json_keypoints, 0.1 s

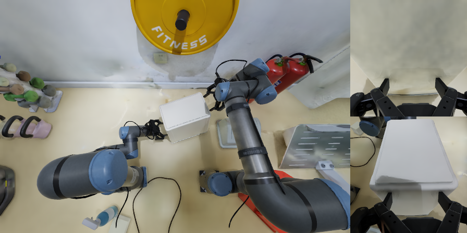R 426 -235 349, -19 58 -79, 95 31 0, 87. L 346 8 97, 25 -80 -55, -95 -30 0, 88. Camera 72 -47 1022, 37 -1 -93, 1 -100 1
{"right": {"points": [449.2, -305.1, 443.2, 375.0, -251.5, 348.9, 476.9, -218.4, 348.4]}, "left": {"points": [315.5, 103.2, 162.8, 294.3, -8.5, 96.7, 396.9, 24.0, 96.4]}}

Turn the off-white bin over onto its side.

{"right": {"points": [422.1, -273.3, 465.9, 352.3, -214.2, 371.4, 456.9, -189.1, 371.1]}, "left": {"points": [327.5, 124.2, 167.9, 299.4, 10.2, 108.9, 404.1, 35.1, 108.9]}}
